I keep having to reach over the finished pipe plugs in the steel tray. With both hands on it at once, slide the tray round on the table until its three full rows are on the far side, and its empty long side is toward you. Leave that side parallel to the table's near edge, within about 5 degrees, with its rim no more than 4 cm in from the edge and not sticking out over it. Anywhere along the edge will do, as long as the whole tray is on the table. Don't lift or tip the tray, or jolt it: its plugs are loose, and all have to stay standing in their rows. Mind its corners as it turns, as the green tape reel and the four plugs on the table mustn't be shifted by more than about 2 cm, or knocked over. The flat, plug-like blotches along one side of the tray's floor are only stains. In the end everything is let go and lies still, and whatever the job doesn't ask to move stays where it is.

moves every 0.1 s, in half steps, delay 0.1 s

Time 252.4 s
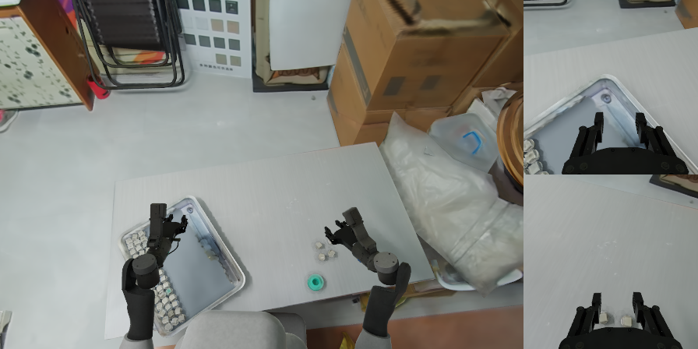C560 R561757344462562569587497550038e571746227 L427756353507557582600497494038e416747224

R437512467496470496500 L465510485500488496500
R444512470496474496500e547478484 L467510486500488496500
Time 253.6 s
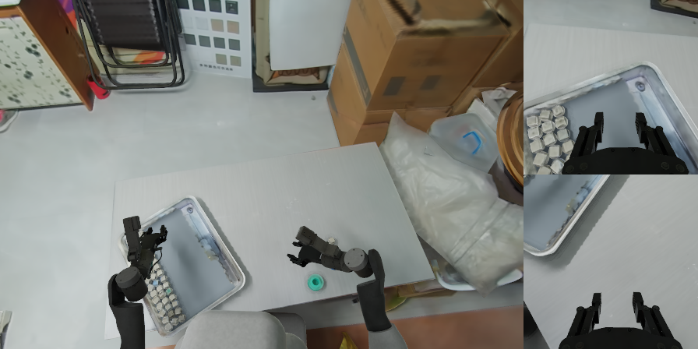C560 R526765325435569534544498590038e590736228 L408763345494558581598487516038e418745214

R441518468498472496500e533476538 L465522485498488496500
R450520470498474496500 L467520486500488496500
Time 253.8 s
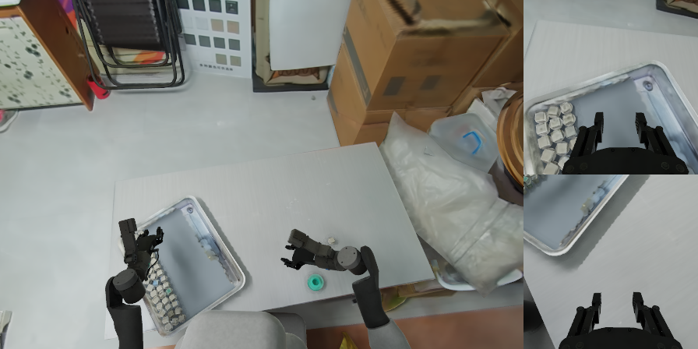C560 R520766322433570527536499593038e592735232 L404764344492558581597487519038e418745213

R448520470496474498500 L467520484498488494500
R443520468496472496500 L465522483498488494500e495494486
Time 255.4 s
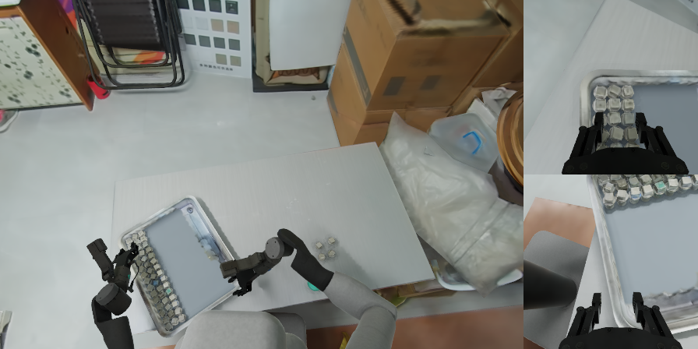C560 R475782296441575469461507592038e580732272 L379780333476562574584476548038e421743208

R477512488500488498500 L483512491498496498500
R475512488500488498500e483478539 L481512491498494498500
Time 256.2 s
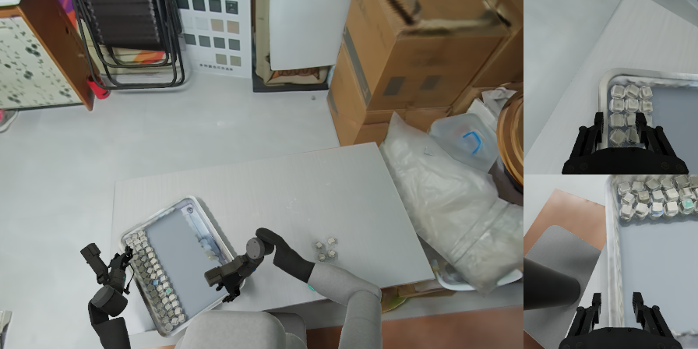C560 R466786291447575459448509585038e571728282 L373784331473564572581474553038e420743208

R494508496500494496500 L496508494500498500500
R490506495498494498500 L494508496
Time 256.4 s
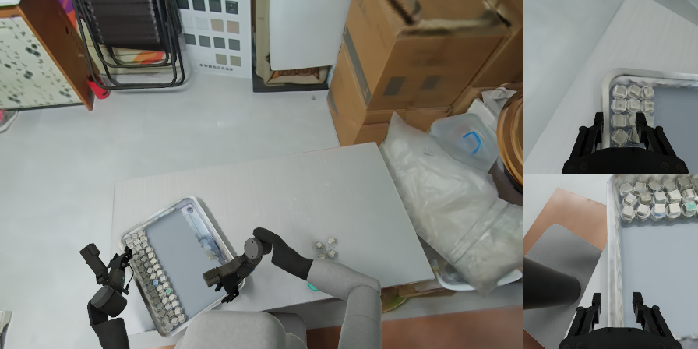C560 R466787291449575458446510584038e570726285 L373784330473564572581475553038e419743207

R494502494 L496506496
Re501486512 L498504498
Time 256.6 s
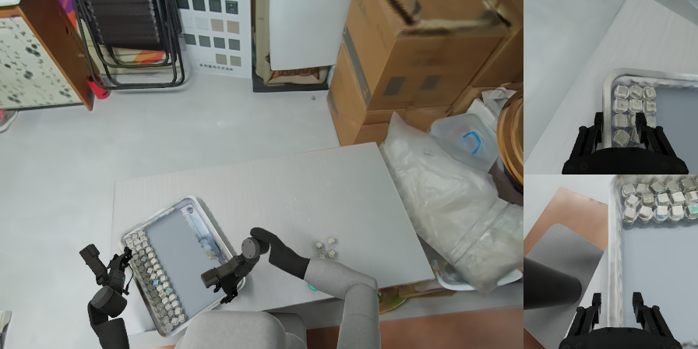C560 R465787291450575457445510583038e569726286 L372785330472564572580474554038e419743207

Re505486512
R502502504
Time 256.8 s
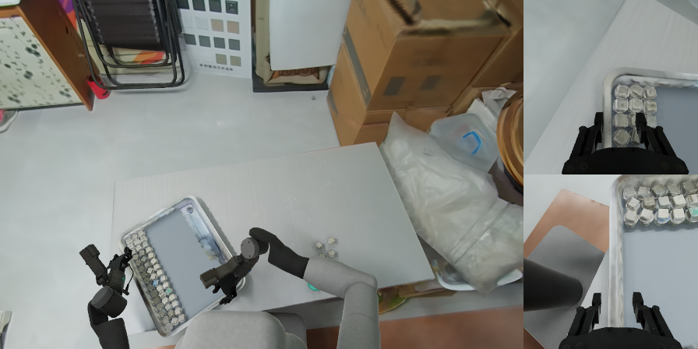C560 R464787290450575456444511582038e569725286 L372785330472564572580474554038e419743207

hold
hold
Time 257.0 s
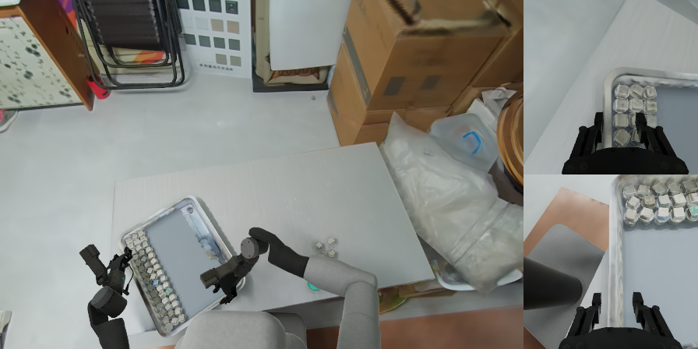C560 R464787290450575457444511582038e569724287 L372785330472564572580474554038e419743207

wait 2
R497512490 L491508491
R493522481 L485516481
R495518482 L487514483
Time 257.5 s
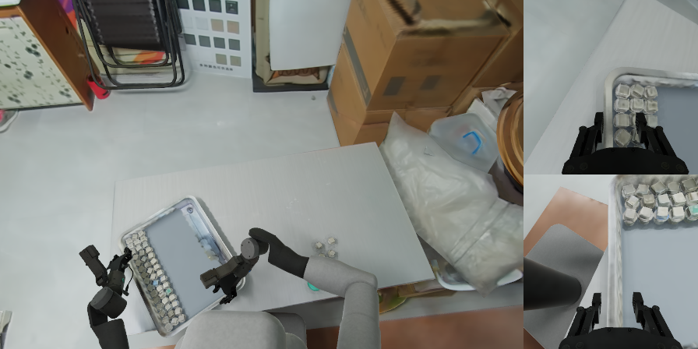C560 R464788290450575457444510582038e569725287 L371786329473564572580474553038e419742207

R497518490 L496518494
R498520496e498494506 L502520502
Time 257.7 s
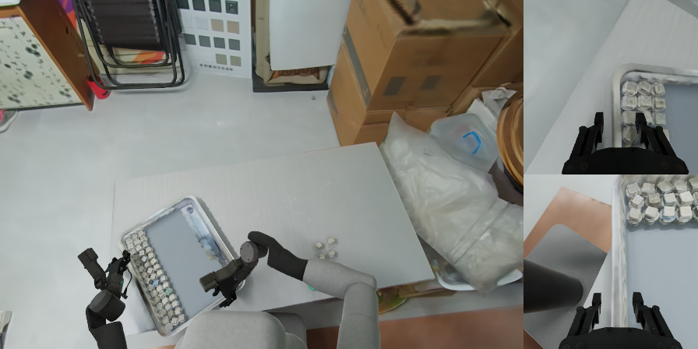C560 R464790288450575457444511582038e568725286 L370788328472564572580475554038e419742206

R500522494e498492506 L506522502
R502516498 L506516504
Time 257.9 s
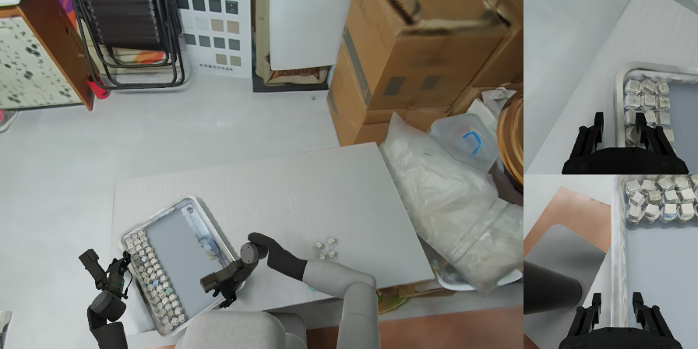C560 R464792288450575457444511582038e568725286 L370790328472564572580475554038e419742206

R500514498 L506514504
R498512498 L506512504
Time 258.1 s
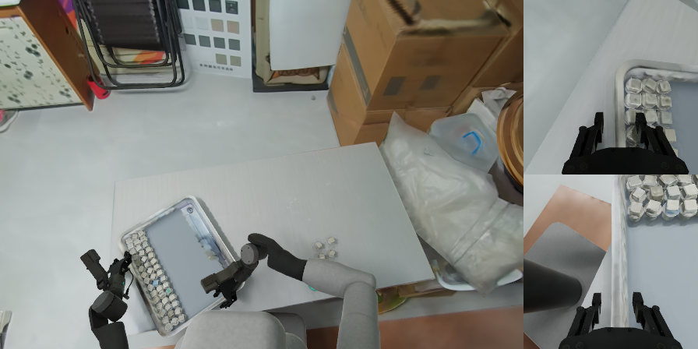C560 R464794288450575457444510582038e568725287 L370791328472564572580475554038e419742206

R500512496 L506512504
R500514496 L506512504
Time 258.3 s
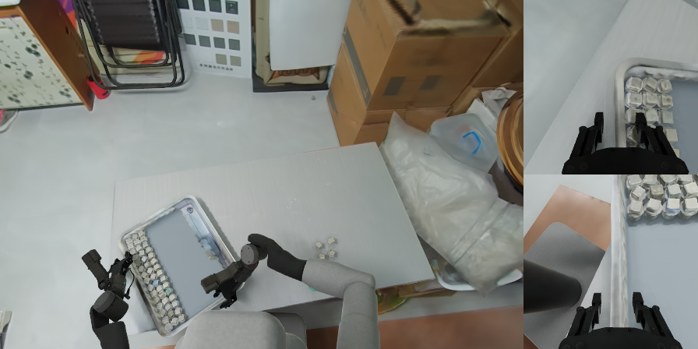C560 R464795288450575457444511582038e568725287 L371792328472564572580475554038e419742206

R500510496 L506510504
R500504498 L504506502
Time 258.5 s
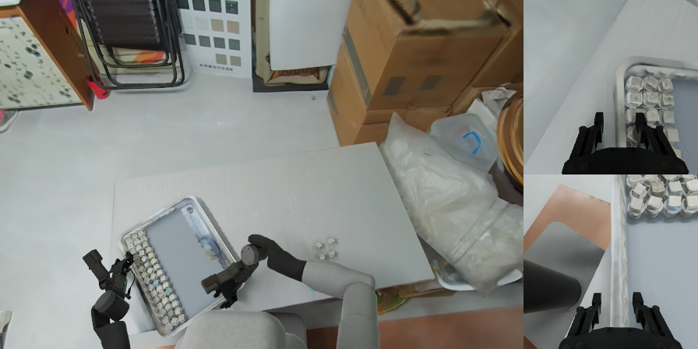C560 R464796288450575457444511582038e568725286 L371794328472564572580475554038e419742206

L504502502
hold
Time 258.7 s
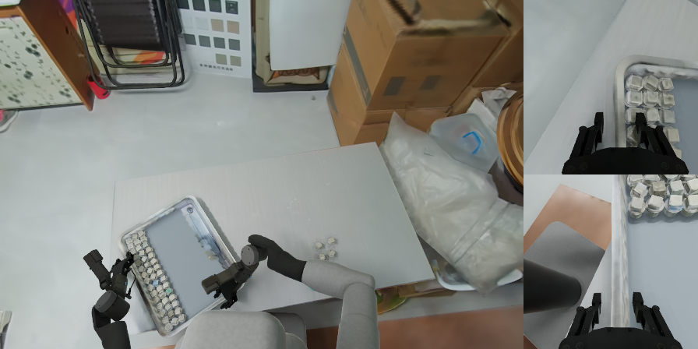C560 R464796287450575457444511582038e567726286 L371794328472564572580475554038e419742206

hold
R498500498502500500462 L502500502500498498462
R498500498500500500462 L502500502500498498462
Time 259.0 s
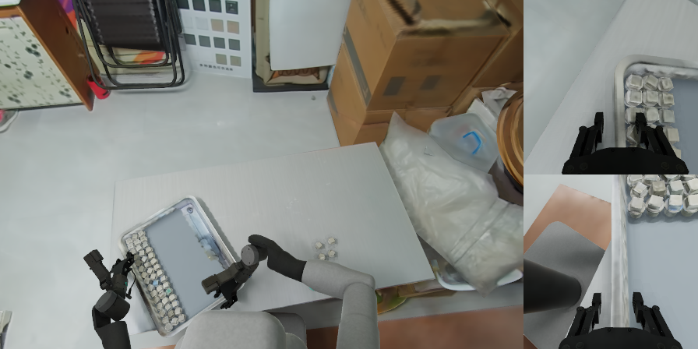C560 R464796288450575457444510582032e567726286 L371794328472564572580475554032e419742206

R500500498500500500475 L502498500500500500475
R500500498500500500482 L500498500500500500488
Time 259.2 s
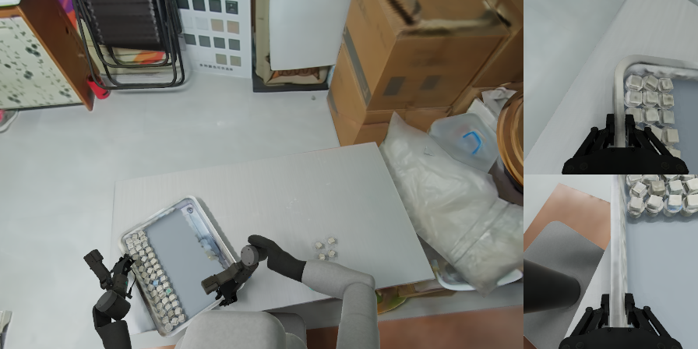C560 R464796288450575457444510582019e567726286 L371794329472564571580474555013e419742207

R500500498500500500482 L500498500500500500488
R500500498500500500482 L500498500500500500488
R502498500500502500490 L507496510500502500490
R502496502500504500490 L512494521500506500490
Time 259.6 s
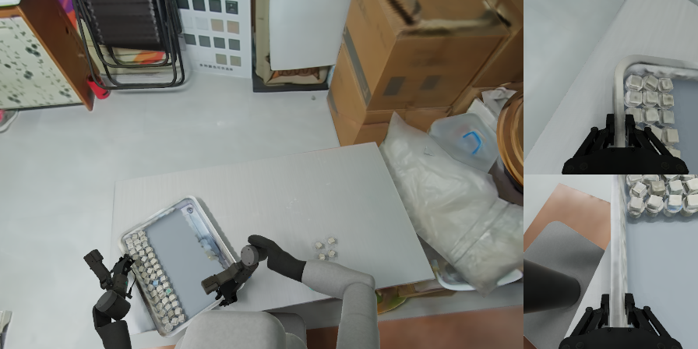C560 R464796287450575457444510583019e568726286 L371794329472564571580475555013e419742207

R504496506500510500490 L521496539500510500490
R507498508500512502490 L528496550502514500490
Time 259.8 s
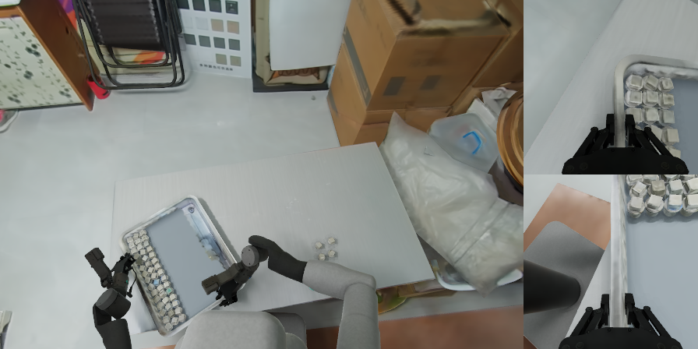C560 R464796288450576458446510584019e569726286 L372794331473565571581475553013e418743208

R507498508498514502490 L535496560502516500490
R507498508498518500490 L539496565502518500490
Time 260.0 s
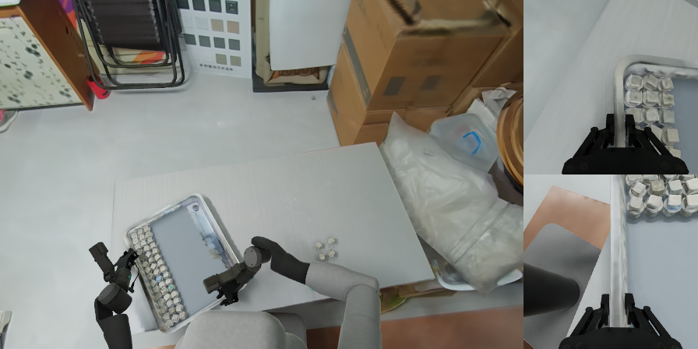C560 R465796289447575461450510586019e571726284 L375794335477565573584475549013e416744211

R504498506500512500490 L530496548502512498490
R504498506500512500490 L531496546502512498490
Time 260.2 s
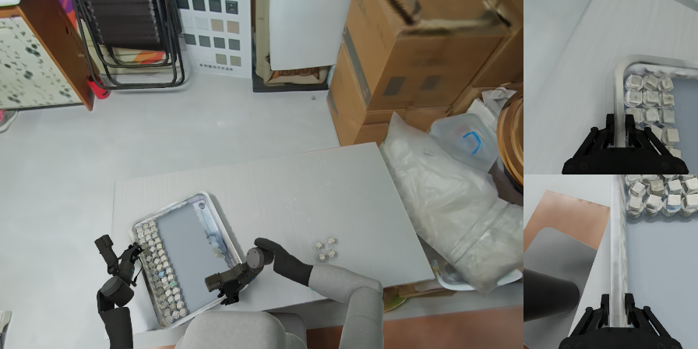C560 R466796289445575464455510589019e572727283 L379794341481565574586475544013e414744215

R505498508500516500490 L538496557502516500490
R505498508500514502490 L538496553502516500490
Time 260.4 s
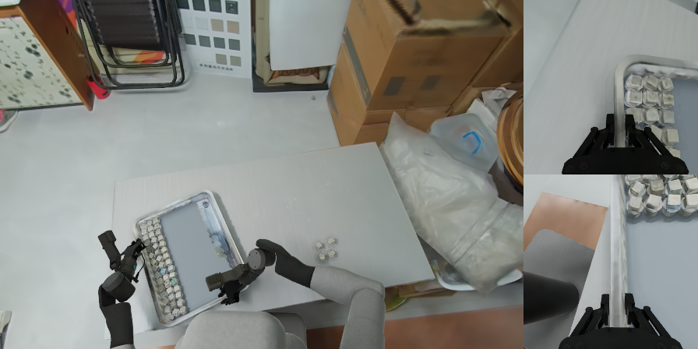C560 R466796290444576466459510591019e574727282 L381794345484565575588475541013e413745218

R505498508500514502490 L538496553500516500490
R505498508500516500490 L544498559500518500490
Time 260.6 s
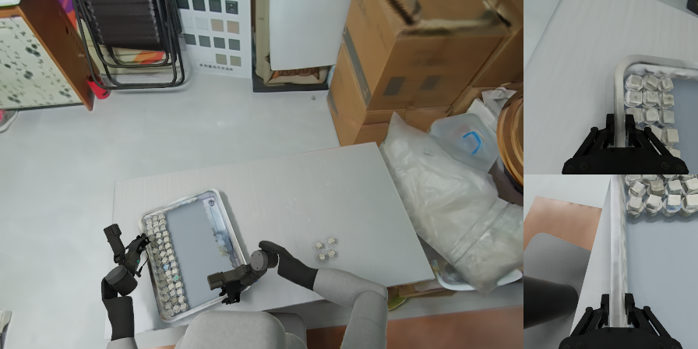C560 R467796290442575469464510593019e576728280 L385794350488565575590475536013e411745222

R504498506500514500490 L540496553502516500490
R502498506498514500490 L542496549502516498490
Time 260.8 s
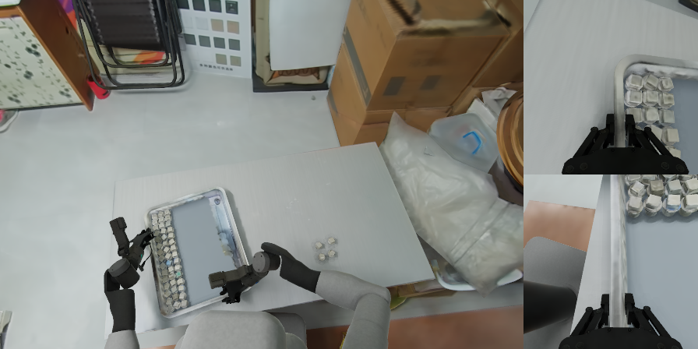C560 R467796291440576473469510595019e577728278 L389794356492565576592475531013e409746226

R502498506498518500490 L548496555502518498490
R502498504500516500490 L544496549502516500490
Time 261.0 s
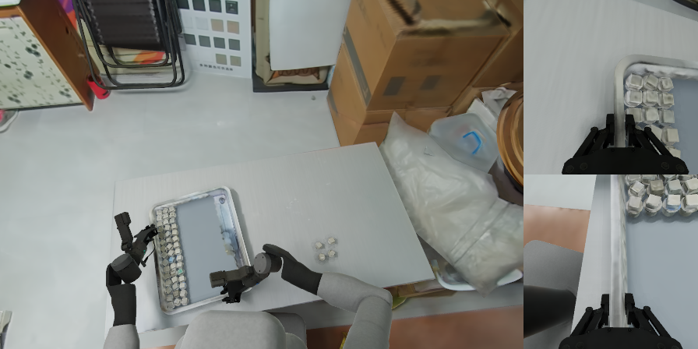C560 R467796292439576476474510596019e578729277 L392794360496565576593475526013e408746230

R500498504500514502490 L546496549500516500490
R500498506500518502490 L552496552500518500490
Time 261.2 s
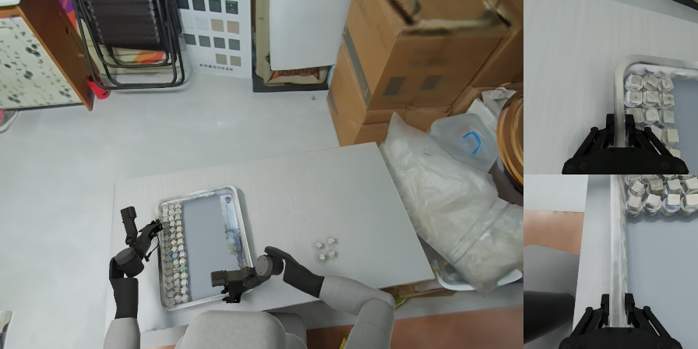C560 R468796292438576479479510597019e580730274 L397794365501565576595475521013e407746235

R500498506500516500490 L546496547502516498490
R500498504500514500490 L549496544502516498490
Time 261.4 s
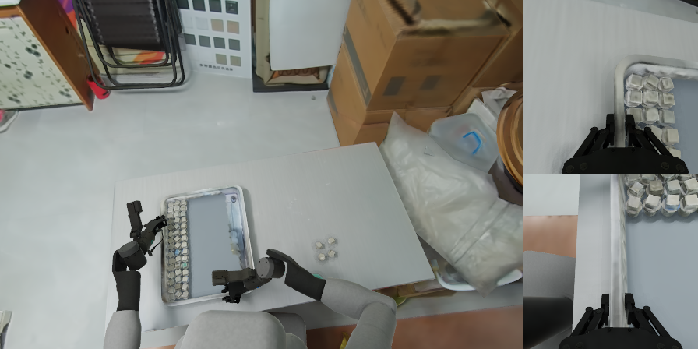C560 R468796293437575483485510598019e581731272 L401794370505565576596475515013e406745239

R500498506500518500490 L554496550502518500490
R500498504498516502490 L549496542500518500490
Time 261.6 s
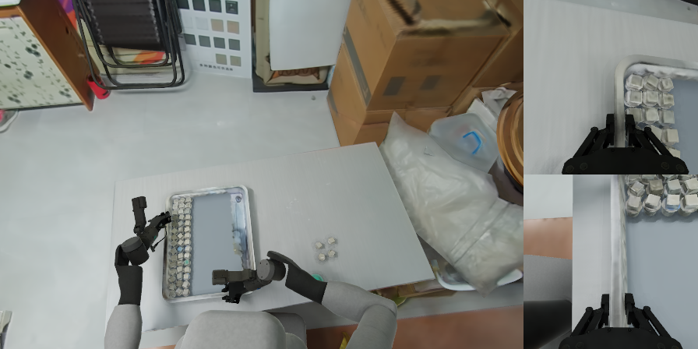C560 R468796294436576487491509599019e581732270 L406794374509565576596475510013e405745243

R498498504498516502490 L551496540500518500490
R498498506500518500490 L557496544502518500490
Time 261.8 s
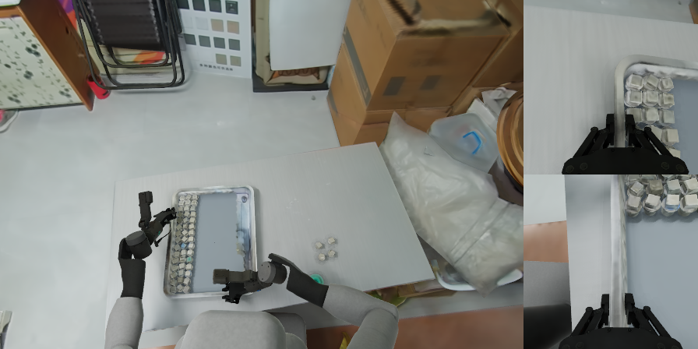C560 R468796294435575491497510599019e582733268 L410794378514565575597475504013e405744248

R498498504500514500490 L551496538502516498490
R498498504498516502490 L555496538500518498490
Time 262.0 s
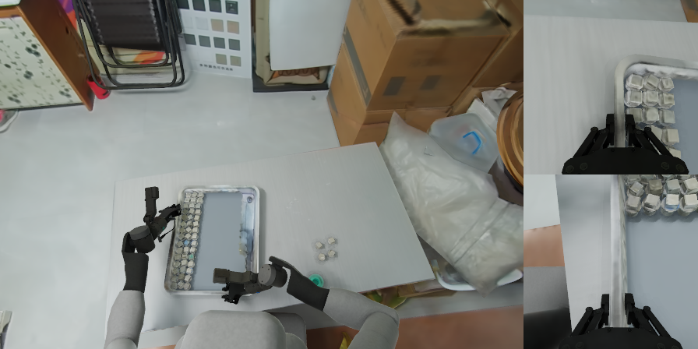C560 R467796295435576495503509600019e582734266 L416794382518565574597475498013e405743252

R498498506498518502490 L561496540500520500490
R498498502500516500490 L555496534502516500490
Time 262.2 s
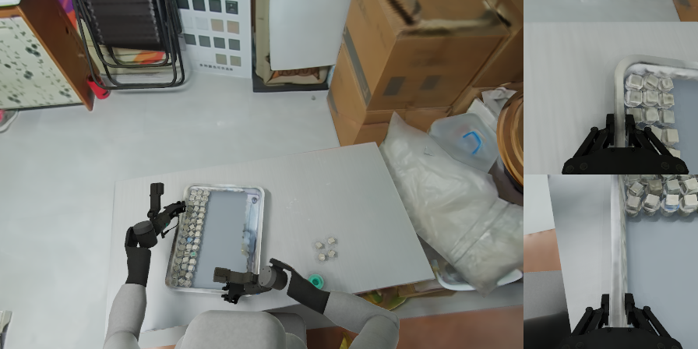C560 R467796296434575498509510599019e582735263 L421794385523565573596475492013e405742257

R498498504500516500490e493518466 L557496532502516498490
R496498504498518500490 L567498535500520498490
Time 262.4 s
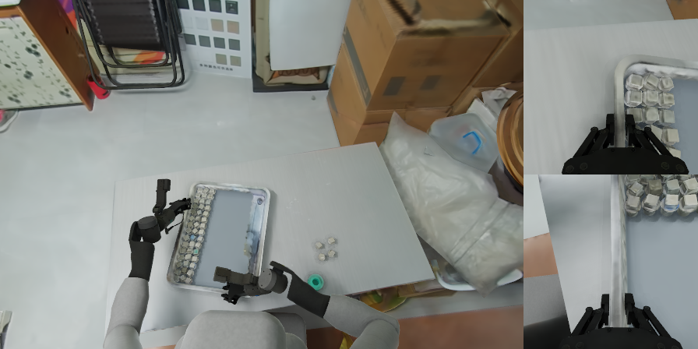C560 R467796296435576503515509598019e582737261 L426794388527565571596475487013e406741261

R494498502498516502490 L558498530500518500490
R494498502500516502490 L558496526500516500490
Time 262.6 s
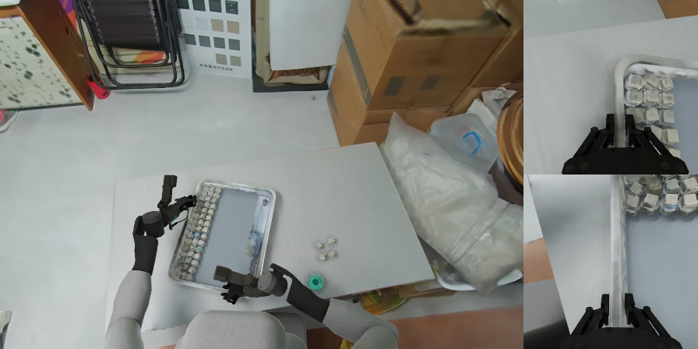C560 R467796297435576507521509597019e581738257 L432794391532565569595475480013e407740266

R494498502500518500490 L560496526500518498490
R494498500498516500490 L560496524502516498490
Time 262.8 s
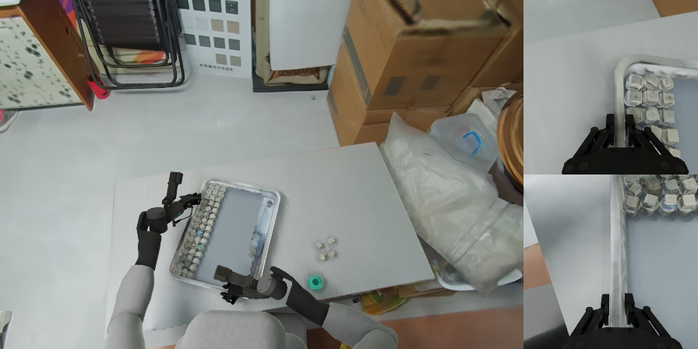C560 R467796298435576511527509596019e580740254 L437794394536565567593475475013e408738270

R496498500498508502490 L537498515502510500490
R496498500498506502490 L531496512500508500490
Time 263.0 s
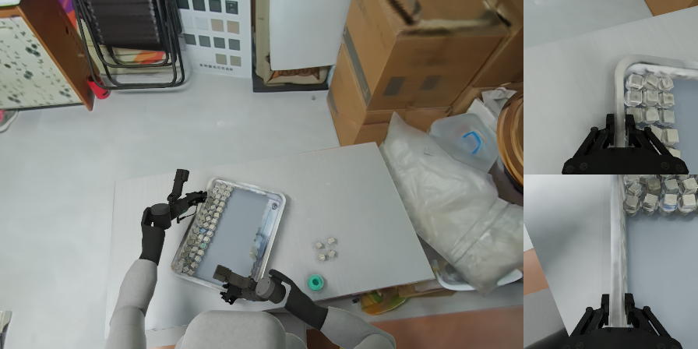C560 R467796298436576514532509594019e579741252 L442794396539565566592475470013e409737273

R496498498498508502490 L531496510500508498490
R496498498498508502490 L533496510502508498490
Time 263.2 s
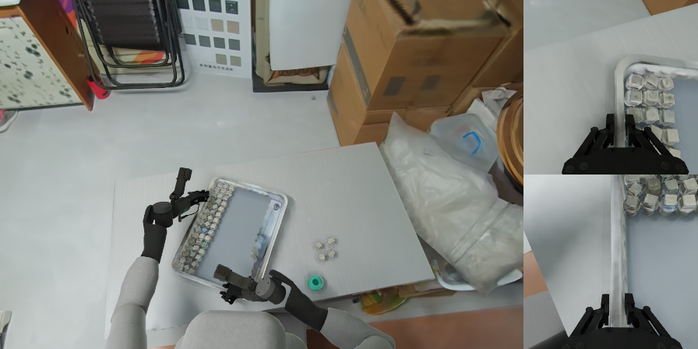C560 R467796298436576516534509594019e579742251 L444794396540565564591475468013e410736275

R496498498498506500490 L529496508502508498490
R496498498498504500490 L523496506500506500490
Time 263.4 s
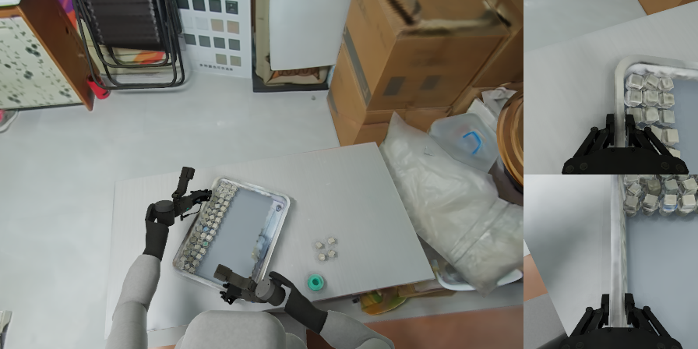C560 R466796298437575517536509593019e578742249 L447794397542565564590474466013e411735276

R498498498500504502490 L519496507500504500490
R498500498 L519498507500504498490
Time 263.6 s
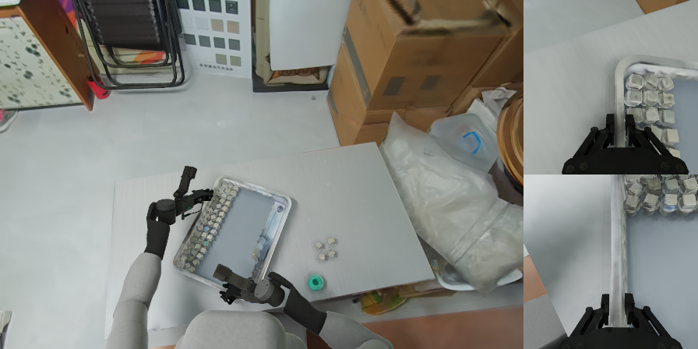C560 R466796299437576518538509592019e578743248 L448794398543565563590475464013e412735277

R498500498498504500490 L518498505502506498490
R498502498 L518498505
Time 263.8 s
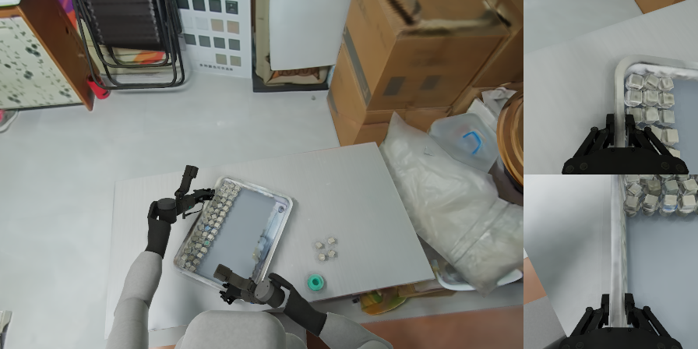C560 R466796299437575519539509592019e578743248 L449794398544565562589474463013e412734278

R498502498498504502490 L516500505
L512500503
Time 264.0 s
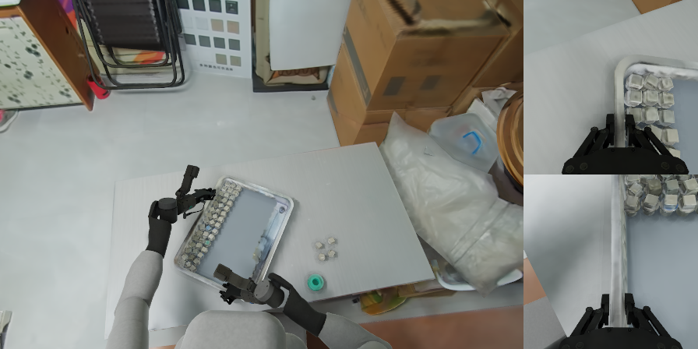C560 R466796299437575520540509591019e577743247 L451794398545564562589474462013e412734279

R498502496 L508498501
R498502496 L506500500
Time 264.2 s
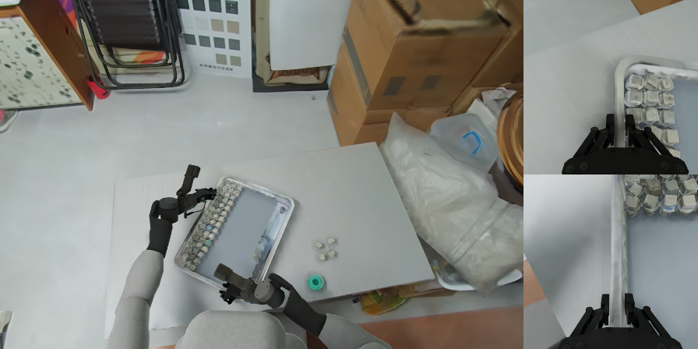C560 R466796299437575520540510591019e577743247 L451794399545564562589474462013e413734279

R498502496 L506500500
R498502496 L506500500
R498502496 L506498502
Re502498506 L504498500
Re503498508
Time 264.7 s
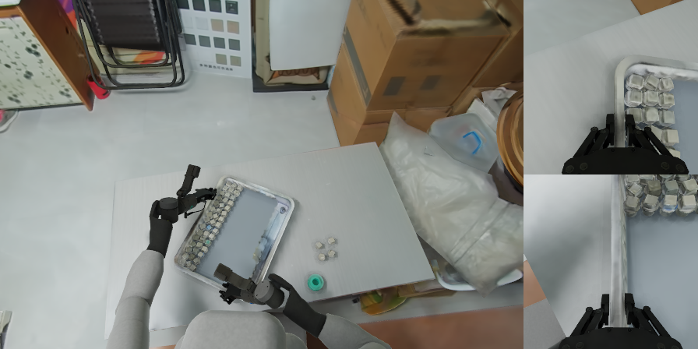C560 R466796299437575520541510591019e577743247 L451794399545564562589474462013e413734279

hold
hold
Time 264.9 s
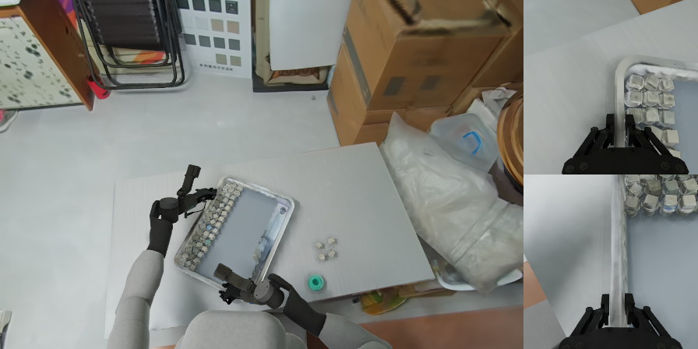C560 R466796299437575520541510591019e577743247 L451794399545564562589474462013e413734279

hold
R502498498500498498520 L502498500500502500526
R502496498500498498520 L500496502500502500526
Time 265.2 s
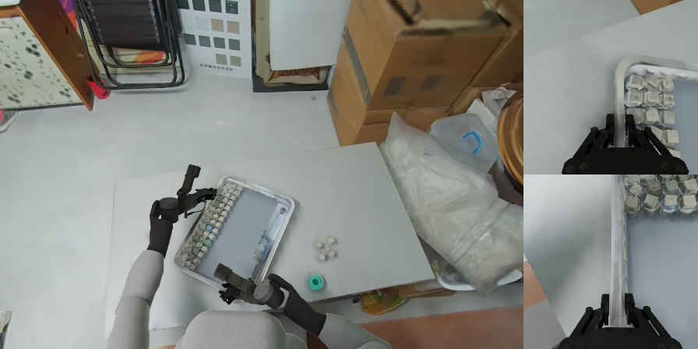C560 R466796299437575520541510591020e577743247 L452794398546564562589474461015e413734279

R502482502502500500516 L492480505500500500520
R503464514 L482470505498498502505
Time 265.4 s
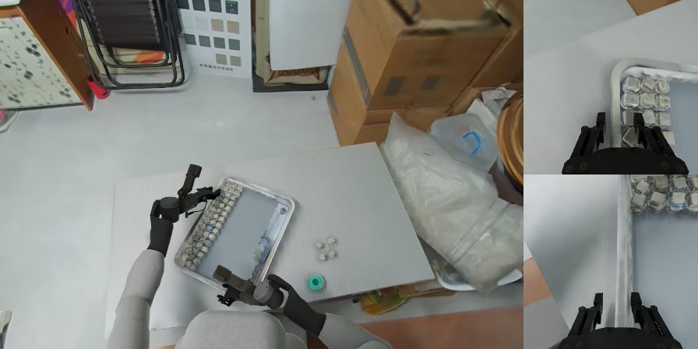C560 R465796297437575518539511591035e578743248 L453793399547564561588474460035e413734280

R508452521 L476458502500500504500
R512446527504500500500 L474452500500502504500
